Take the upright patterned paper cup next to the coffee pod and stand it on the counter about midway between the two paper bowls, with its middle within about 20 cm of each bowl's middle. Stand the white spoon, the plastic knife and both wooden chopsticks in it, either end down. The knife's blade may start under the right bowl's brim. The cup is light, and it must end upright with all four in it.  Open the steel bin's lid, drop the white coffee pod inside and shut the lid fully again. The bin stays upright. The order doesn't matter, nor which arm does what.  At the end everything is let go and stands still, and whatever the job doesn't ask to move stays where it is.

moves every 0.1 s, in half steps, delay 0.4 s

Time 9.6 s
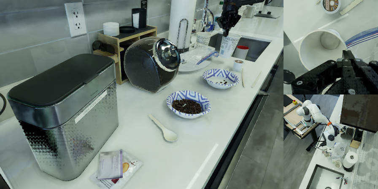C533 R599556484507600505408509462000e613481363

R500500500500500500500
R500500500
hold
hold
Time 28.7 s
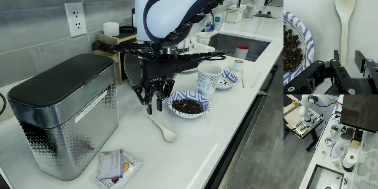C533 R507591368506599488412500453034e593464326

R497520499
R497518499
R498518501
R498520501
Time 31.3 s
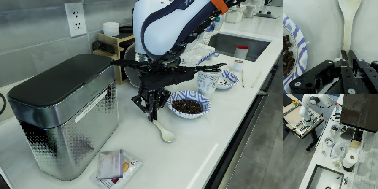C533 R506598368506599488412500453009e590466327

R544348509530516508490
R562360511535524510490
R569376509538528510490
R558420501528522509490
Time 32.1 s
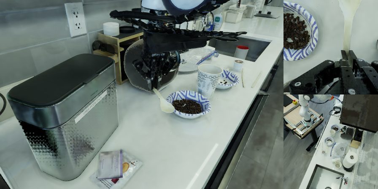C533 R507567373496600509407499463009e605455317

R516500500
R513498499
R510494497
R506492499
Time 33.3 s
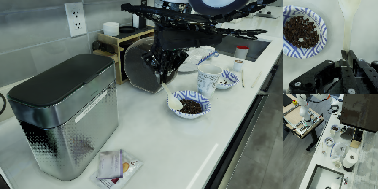C533 R512565372495599514406500466009e612452313

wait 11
R497498502
R509490511506504503490
R523480519514508504490
R546464536526516508490
R570450543535524512490
R589440544540528514490
R599436540542528513490
R603434540544528512490
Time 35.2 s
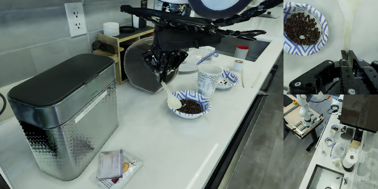C533 R512564376495598520405502469009e614451313

R603436540544528512490
R601438539544528509490
R598440539543528508490
R599440540544530505490
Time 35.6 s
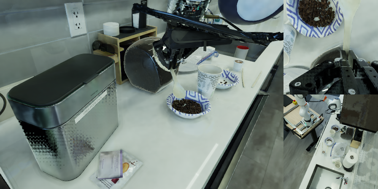C533 R522555385495590542402503483009e622449309

R602440541547532501490
R600442542545530498490
R598444543544530496490
R578458532533522497490
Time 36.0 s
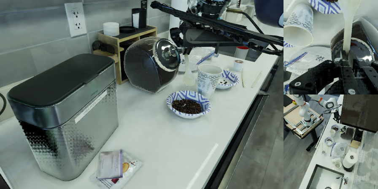C533 R534547393498578563400500497009e631448303

R577462534534522495490
R580462540537524493490
R569470532530520492490
R569484537532522491490
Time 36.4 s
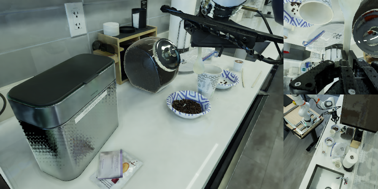C533 R545539401508563577401500511009e634448299

R574494545534524490490
R561502539527520491490
R542538525517512493490
R524566509509506495490
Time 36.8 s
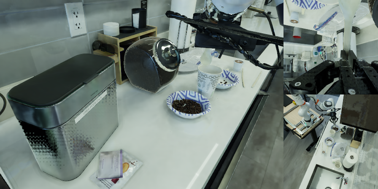C533 R554534407518549585402499521009e633448298

R517580502504504495490
R515592498502504496490
R513592499
R513582499
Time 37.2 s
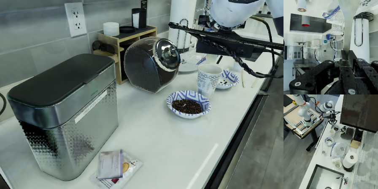C533 R560537412525539589404499528009e629448301

R512574500
R512562500
R512550500
R512540500
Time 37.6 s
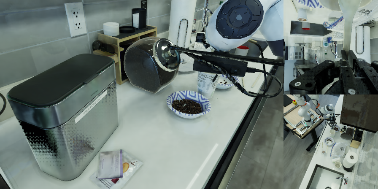C533 R560551412526539589404499528009e623449307

R510528501
R510520501
R508516502
R508516502
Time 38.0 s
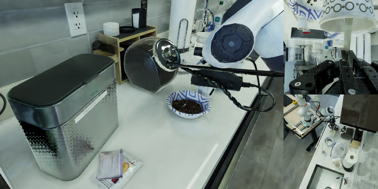C533 R560560412526539588404499529009e618450312

R508516502
R506518503
R506516503
R506512503
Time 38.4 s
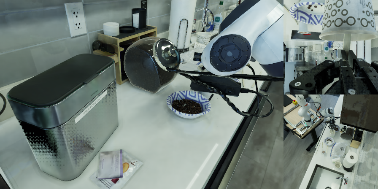C533 R561563412526539588404499529009e616451314

R506506503
R508500502502502496523
R508498502502502496523
R508496502502502496523
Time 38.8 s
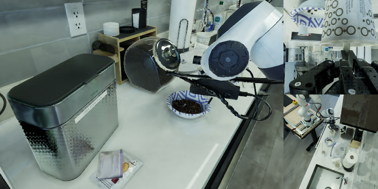C533 R561566412526539588404499529009e614452316

R507498501501500497514
R505500501500500500505
R504500500
hold
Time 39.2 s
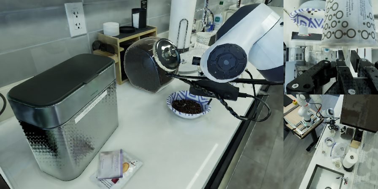C533 R561566412527538589404500529028e613452316

hold
hold
hold
hold
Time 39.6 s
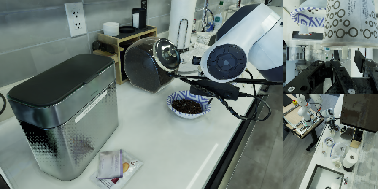C533 R561566413527537589404500530033e614452316

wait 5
R495478482
R488458463
R510438478488498502500
R538424494473498506500
R562430524465496506510
R578440548463496507510
R581456557463494507507
R556478537472496504500
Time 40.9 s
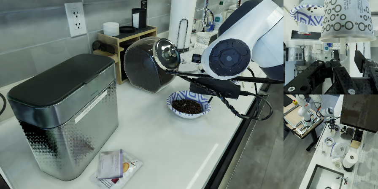C533 R560562410525541588404499528033e618451312

R550488539472496504505
R546494541468494504505
R554492554465494506500
R542486550472494504500
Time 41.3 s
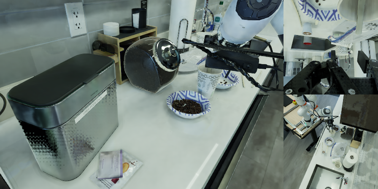C533 R572553419522555580404499527043e629448305

R543484556473494506505
R543488559471494505505
R550490568467492507500
R556494578465492506506
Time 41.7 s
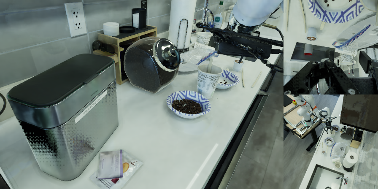C533 R580553425519567572403500526048e633448304

R560502585465490506506
R558508589465490506500
R553516589464490505505
R549520590465490504505
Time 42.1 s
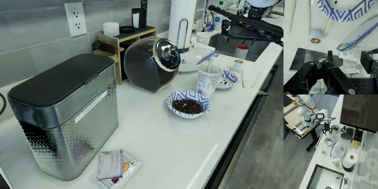C533 R588550432514578561403499524055e635448306

R548522588464490502500
R547530586462490501505
R546534584462490501505
R544536585462490501500
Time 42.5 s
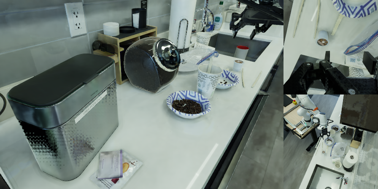C533 R599551443508588547402498521065e634449313

R541550580463490503500
R541564576463490503500
R538572571464490502500
R525560560473490501500
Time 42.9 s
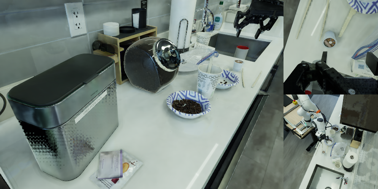C533 R608554452505595531402499519070e629452324

R513556550478490501500
R501552538480492502500
R497546532481492504500
R497542527484494504500
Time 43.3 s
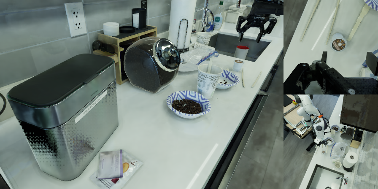C533 R616562460503599515401500517070e623457337

R495536524487494505500
R493530520489494504500
R491526517489494504500
R490524515489494504500
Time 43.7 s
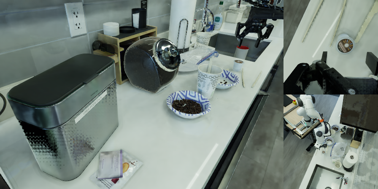C533 R619569464503600508401502515070e621463345

R490524515490494506500
R490524515490494506500
R489522513491496505500
R488516511493496504500
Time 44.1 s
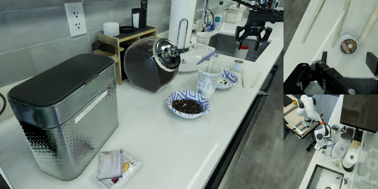C533 R620573465503600504401502515070e620466349

R484512509494496506500
R483508507494496506500
R485506506494496506500
R485506506496494505500
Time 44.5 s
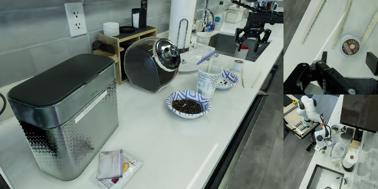C533 R621575466503600502401502514070e620467352

R490506506498496504500
R493506504
R497504502
hold
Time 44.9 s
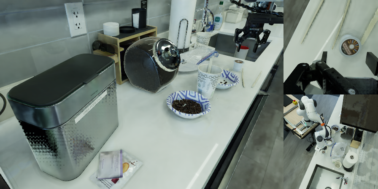C533 R620575466501600501401501514070e619468353

hold
hold
hold
R496510498
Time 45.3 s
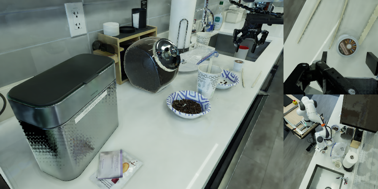C533 R619576467500600500401500512070e619469354

R495522499
R490544499
R488562500
R490568503
R491568505
R496558505
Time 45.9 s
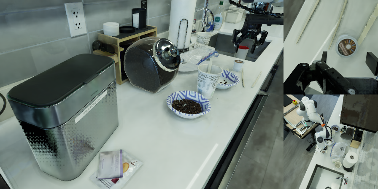C533 R618578467500600499401500512070e618470355

R500548504
R502534503
R504526502
R504520502
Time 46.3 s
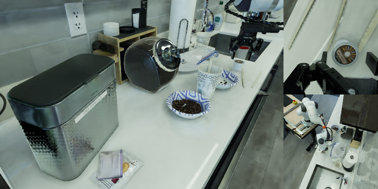C533 R616587467500600498401501512070e617473358

R503520501
R501514502
R500512500
R500508500504500500460
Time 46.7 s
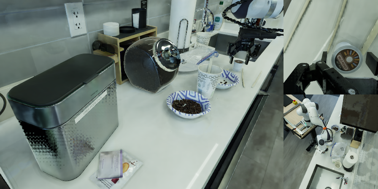C533 R616592467500600498401501512070e617476359

R500506500504500500460
R503504501504500500460
R503504501504500500460
R502504499504500500460
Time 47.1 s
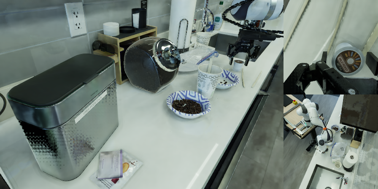C533 R616593467500600498401501512066e616476360

R502504496503500501460
R501504495500500500460
R501504493
R501504493
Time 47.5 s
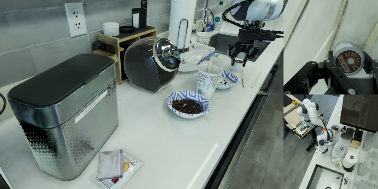C533 R616593468500600499401501512051e616476360

R501504493
R501504493
R500488491
R499470489
R496440484
R492408482
R491384475
R492372470
R498402471
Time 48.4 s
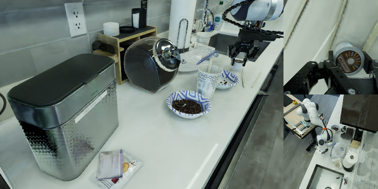C533 R616592468500600500401500513050e617475359

R504438475497502495490
R509472479496504493490
R511490480495504491490
R512492484495504491490
